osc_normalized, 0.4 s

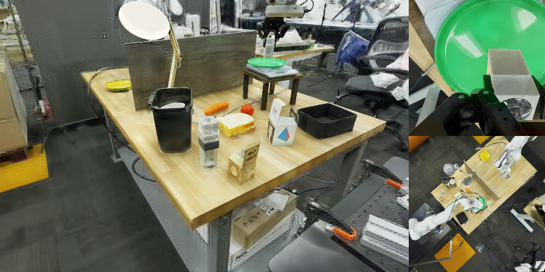R 769 -325 265, 21 -14 -97, 57 82 0, 38. Camera 19 563 441, 71 -50 -49, -58 -81 -1

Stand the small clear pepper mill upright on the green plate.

[0.000, -0.002, 0.002, 0.000, 0.000, 0.000, 1.00]
